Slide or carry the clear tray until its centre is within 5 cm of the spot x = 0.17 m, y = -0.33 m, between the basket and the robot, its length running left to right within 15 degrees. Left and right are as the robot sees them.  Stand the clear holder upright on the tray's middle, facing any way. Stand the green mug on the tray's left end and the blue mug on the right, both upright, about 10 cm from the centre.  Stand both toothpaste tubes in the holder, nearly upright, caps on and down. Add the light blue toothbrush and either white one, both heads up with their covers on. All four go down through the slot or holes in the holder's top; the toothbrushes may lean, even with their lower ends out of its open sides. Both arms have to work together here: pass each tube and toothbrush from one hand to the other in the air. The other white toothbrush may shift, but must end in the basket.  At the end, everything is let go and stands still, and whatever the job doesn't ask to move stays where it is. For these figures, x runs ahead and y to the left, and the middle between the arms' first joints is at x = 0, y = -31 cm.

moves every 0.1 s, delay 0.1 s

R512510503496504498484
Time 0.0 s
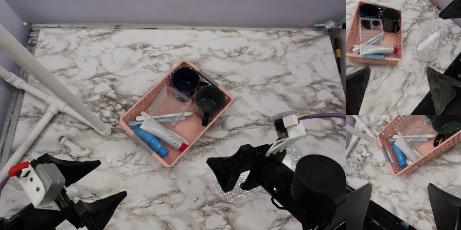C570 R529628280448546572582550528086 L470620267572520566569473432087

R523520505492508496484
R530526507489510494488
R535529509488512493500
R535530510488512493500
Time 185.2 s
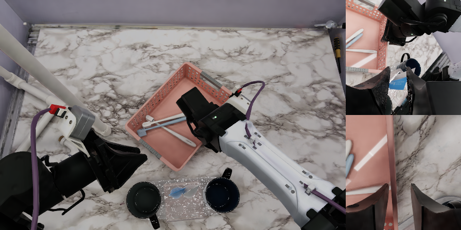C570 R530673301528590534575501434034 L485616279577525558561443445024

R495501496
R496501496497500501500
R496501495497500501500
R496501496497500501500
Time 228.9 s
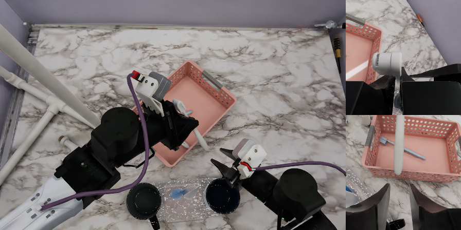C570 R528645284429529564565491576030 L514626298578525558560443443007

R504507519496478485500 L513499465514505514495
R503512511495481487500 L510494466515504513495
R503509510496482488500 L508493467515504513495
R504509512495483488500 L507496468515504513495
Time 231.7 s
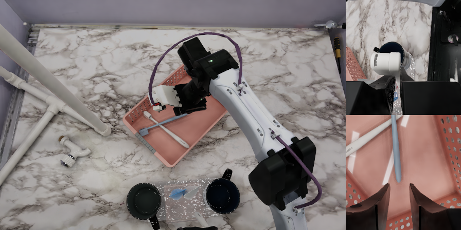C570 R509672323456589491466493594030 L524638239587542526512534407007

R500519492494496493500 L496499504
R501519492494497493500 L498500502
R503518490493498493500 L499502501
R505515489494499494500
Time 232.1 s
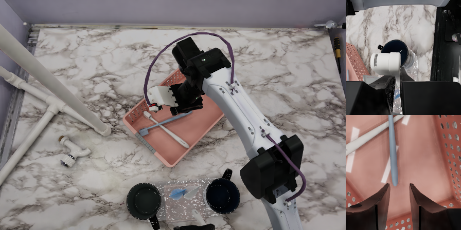C570 R508674324459591489462494592030 L523637240586542529514536408007

R506513489494499495500
R506512489494499495500
R506512489494499495500
R505512489494500495500
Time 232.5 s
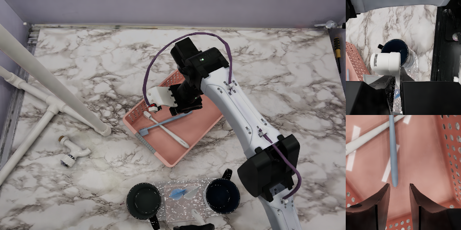C570 R508675324460591488462496592030 L523637240586542529514536408007

R504512491495500496500
R503509493497500497500
R502505496
R502504498
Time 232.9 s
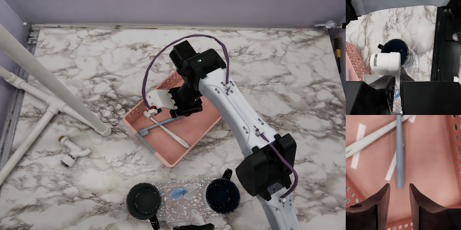C570 R508677322463592484461500592030 L523637240586543529514536408007

hold
hold
hold
hold
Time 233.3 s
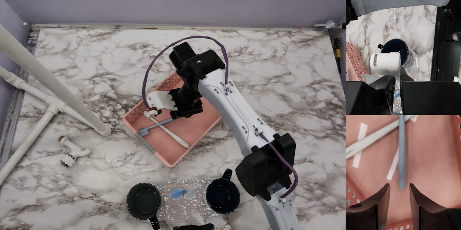C570 R509678321464592483461501592030 L523637240586543529514536408007

R499498501
R499497502
R499498502
R499497502 L501497503501493498495
R499498502 L501495507502487496495
R499498501 L502495505502484496495
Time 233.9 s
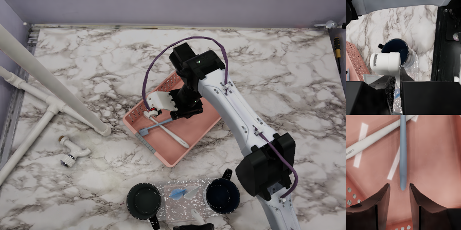C570 R509678321464592483461502592030 L523637241585542531516536408007

R499498501 L505496502502485495495
R500498500 L505498501501489496495
R500497500 L504495503500491496495
R500497500 L502494504500494497495
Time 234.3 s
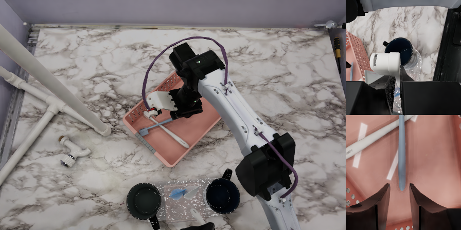C570 R509679321464592483461501592030 L523637241582540541525538411007

R500496500 L502494502500496497495
R500496500 L503494501500497497495
R500496500 L503495500499497497495
R500496500 L503495500499498498495
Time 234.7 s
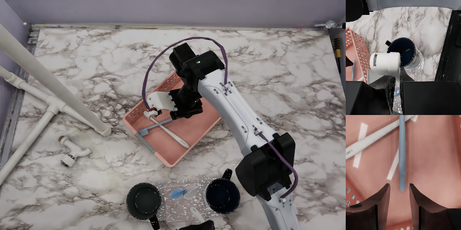C570 R509679321464592483461502592030 L523637242581539543529538412007

R500497500 L503496499
R500497500 L503496499
R500497500 L502494499
R500497500 L502494499
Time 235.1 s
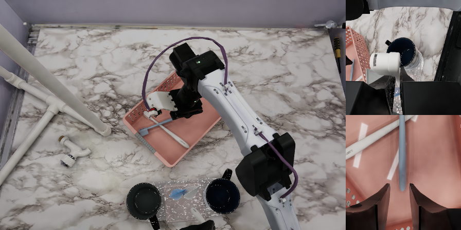C570 R509679321464592483461502592030 L523637242581539544530537412007

R500497500 L501496500
R500497500
R500497500
R500497500
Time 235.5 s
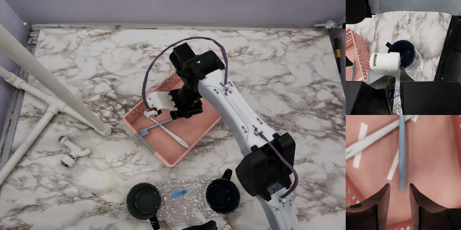C570 R509679321464592483461501592030 L524636242581538544531537412007

hold
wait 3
R497507502 L500506501500500499495
R493512503501500501500 L501512502501501498495
R493517503 L499521504
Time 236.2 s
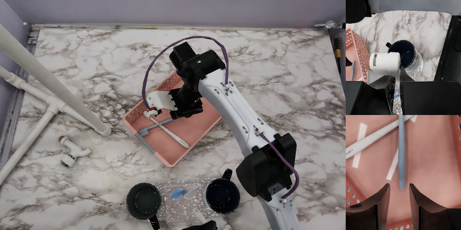C570 R509678321464592484461501592030 L524636242582537544531536412007

R492523502 L496531505
R493522500500500501500 L495537506
R493518502 L495537508
R494511502501500501500 L496536508
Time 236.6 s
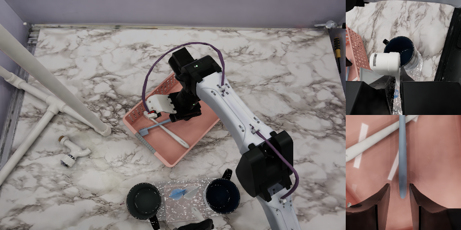C570 R508684320464592483461502592030 L523643243582536545532536412007

R495505503 L496535507
R495502502 L497529505
R496502502 L497524504501502500495
R496502502 L497519503
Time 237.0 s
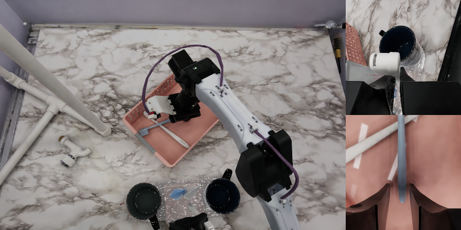C570 R508686321464592483462502592030 L521652246581537545532536413007

R496502501 L497517503
R496502501 L496518503
R496502501 L495519503500502502495
R497502500 L494519502500502503495
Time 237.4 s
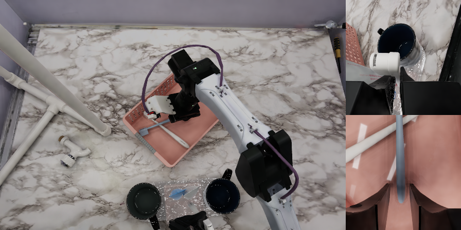C570 R508686321464592484462501592030 L521655246582536546533536413007

R498502500 L494518502500502503495
L495517501501502503495
L495516501501502503495
L495514501
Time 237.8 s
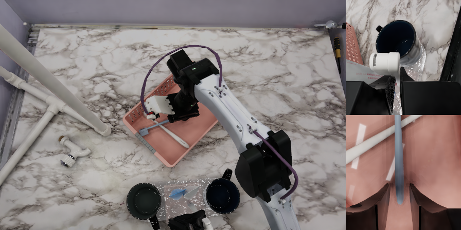C570 R507686321463592484461500592030 L521657247581536545533536413007

L495512501
L495511501
L495511500
L495512500
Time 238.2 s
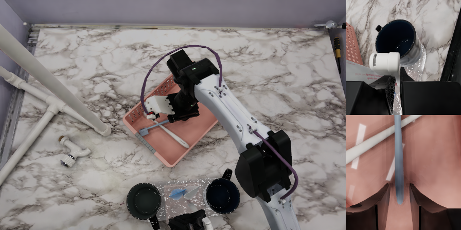C570 R507686321463592484461500592030 L521658247581536545532537413007

L495510500
L497508500
L497508500
L497508499
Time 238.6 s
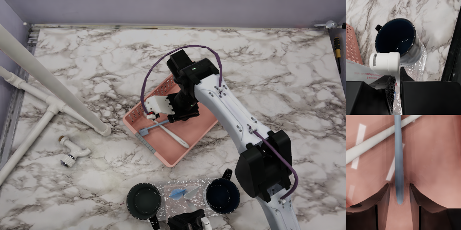C570 R507686321463592484461500592030 L521658247582535545531537413007

L497508499
L496507499
L496507499
L497507499
L496507500
L497507500
L497507499
L497507499
L497507499
L497506500
L497506500
L497506499
L497506500
L497506500
L497506500
L497505500
L497505500
L498504500
L498504500
L498504500
L498504500
L498504500
L498504500
L498504500
L498504500
L498504500
L498504500
R500500500499500500470 L498504500499499501540
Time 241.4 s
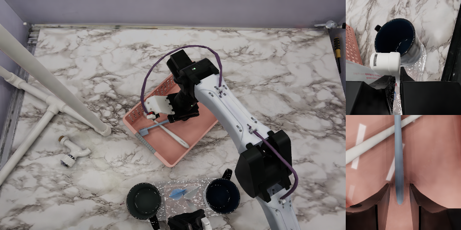C570 R507686321463592484461500592030 L521659247582535544531538413007

R500500500499500500470 L498504500499499501540
R500499500500500500482 L498502501500499501534
R501499500500499500489 L502499496500502500505
R502498498499499499489 L495497492500502501500
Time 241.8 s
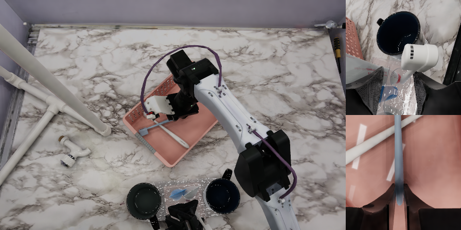C570 R507686321463592484461501592012 L519660249580537547533537413045

R503498497498499499489 L487494488499501502500
R503488497 L479488484498501502500
R504478498499500500490 L475481483497500501500
R499467503502504505490 L483469487495497494500
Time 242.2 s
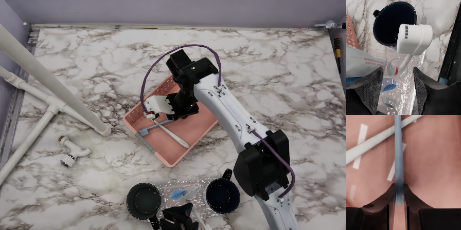C570 R507685321464592483461502592012 L513663246578545545530537412046

R496461506504507509490 L500444493494494482500
R495460505505512514490 L513431498492491474500
R495454506508516519490 L521422501491490469500
R495455508509514518490 L527424503495492470500
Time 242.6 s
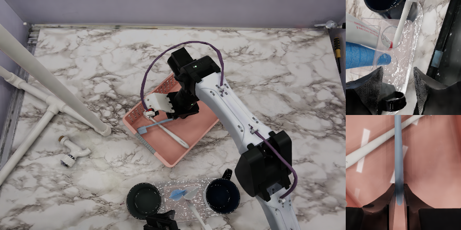C570 R507683319460590483467504594012 L504665242572554543531530410046

R491457515511509515490 L528428504499494471500
R491460516511511516490 L527425506497494470500
R496473509507509512490 L526428507499495472500
R499476505505507509490 L528427507501496472500
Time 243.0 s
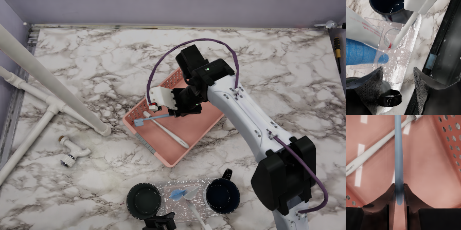C570 R506677319449586491477497597012 L505661242572554543538521410046

R497471512508504508490 L528430506503497473500
R498465509508508512490 L528425508500496471500
R500467506508508510490 L527426508500496471500
R501467506507507509490 L528426508501497472500
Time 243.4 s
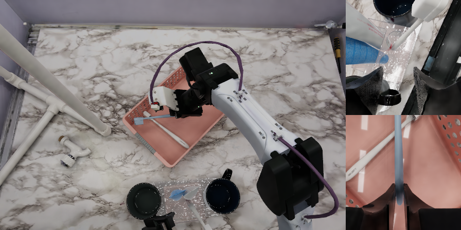C570 R506677319446584493483497598012 L505659242572554544542516411046

R497467511509504508490 L527429505503499473500
R496474511508502507490 L526433504504500475500
R501471506507507510490 L526425511501498471500
R502472504506507509490 L526425511501497471500
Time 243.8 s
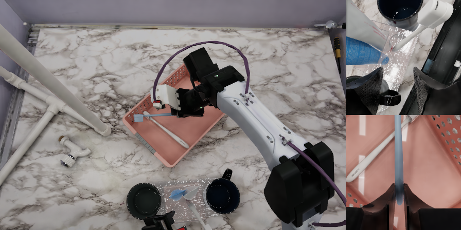C570 R506674319442582497487494599012 L505657243573553544544513411046

R502472504506506508490 L525429510501498472500
R499468507507509511490 L522435512498497473500
R501470501506513514490 L518436521495496472500
R506468495505518517490 L516431532492494469500
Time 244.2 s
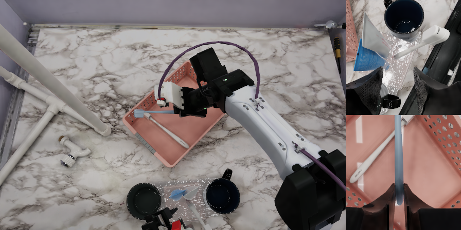C570 R508670318437578503494492600012 L507651246575548545549504413046

R503467502507514515490 L516433525496496471500
R500461506509515517490 L515434526496497471500
R498462506509516518490 L514435529496497471500
R500473501506513514490 L516437525498498473500
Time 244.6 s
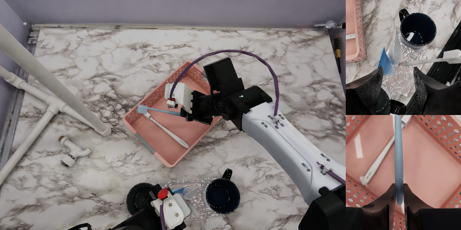C570 R510665314430570514510491599012 L506647255576546547557488419046

R502469499506515515490 L512434534499495472500
R502464501508516517490 L513435534499496472500
R503470499507514514490 L514438530501497474500
R504466498507515515490 L512436537501495474500
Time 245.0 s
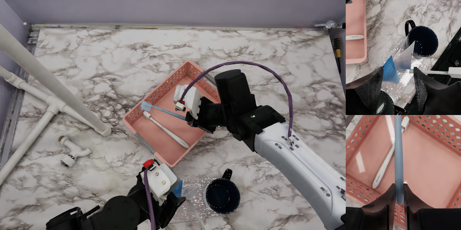C570 R511662309426563524525493597012 L504643264575544548563473427046

R504463499508517516490 L512434538501496474500
R504472500507514513490 L515435531504498476500
R503475504507512509490 L514439525508499478500
R504473505508513509490 L513441525508499479500
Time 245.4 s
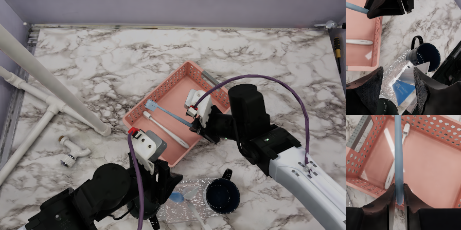C570 R513656305422554533536496593012 L502640274574544551567460438046

R508477496507516510490 L510438535507496477500
R510478491507516510490 L509437540507495478500
R510470488508518512490 L510436546509494478500
R508466488509519514490 L514436545510495479500
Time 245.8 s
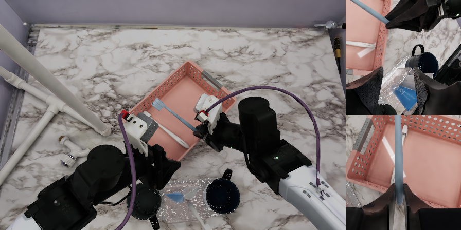C570 R515653300423548542547498588012 L500638281573543553569450447046

R506473493508516511490 L516439535513498481500
R504478501508513508490 L515441526515499483500
R504478503508514508490 L520444522516501484500
R506481497507515509490 L524444526517501485500
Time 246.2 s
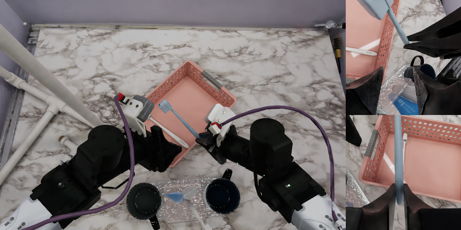C570 R516648295424540551556500583012 L501637288572543555569444453046

R508479490506515510490 L526445530517501486500
R506475497508513510490 L523446527518500486500
R505477505508511507490 L521445524518501486500
R503485509506509505490 L521444522519501486500
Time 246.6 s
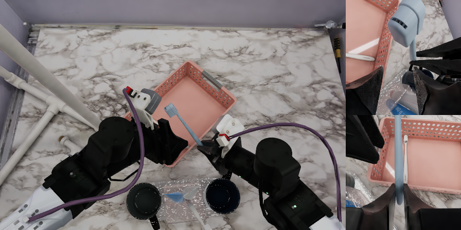C570 R517645290426534558562503578012 L505638292572543554568443455046

R503491509505507503490 L522444523519501487500
R502491508506506502490 L522446522519501487500
R502491507506505502490 L521446521519501487500
R502490507506505502490 L521446520519501487500
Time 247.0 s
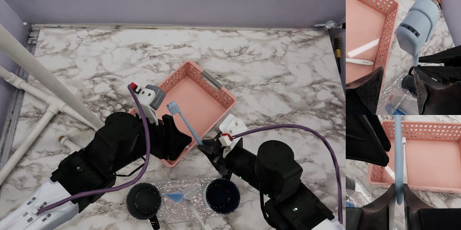C570 R518644290427534560564504576012 L507639294572543554568443455046

R502489507506505502490 L522445520519501487500
R502489506506504502490 L521444518519501487500
R501491505505503502490 L518444517519501487500
R501494504503502502490 L516444515519500487500
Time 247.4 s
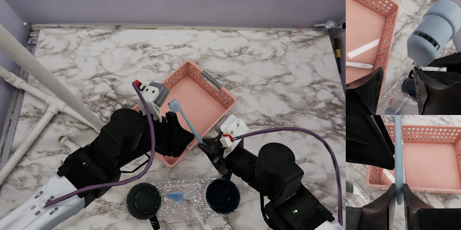C570 R518643291428531563566502575012 L509639296572543554568442455046

R500498502 L515443515519500487500
L515444514518500487500
L514444515518500488500
R500502499 L513448513517501488500
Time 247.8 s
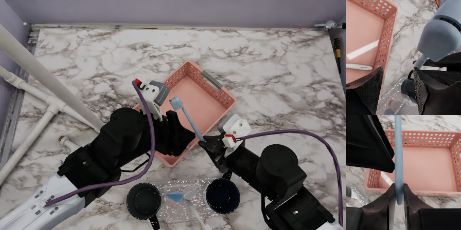C570 R518641292429528565568501573012 L509637297573541555567442454046

R499503498 L511456511515501490500
R498504497 L509465509513500491500
R499504497 L505476506510500494500
R499503497 L503484504507500496500
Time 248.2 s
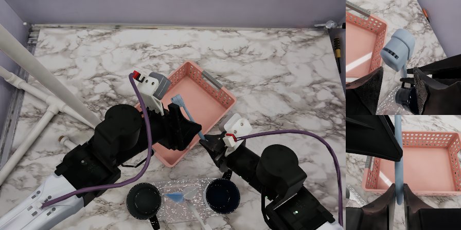C570 R518641292430528566569500573012 L512629299576530558563441449046

R499503497 L501490503505500498500
R500503498 L499494502503500499500
R500503499 L499497500
R500503499
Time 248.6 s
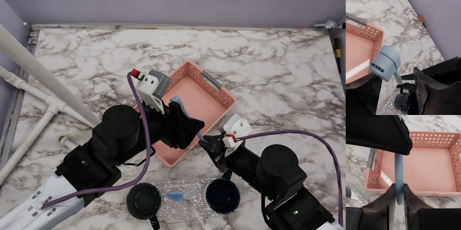C570 R518641292429528565568501574012 L513626300577525559561442445046

R501502500
R500502500 L498500499
hold
hold
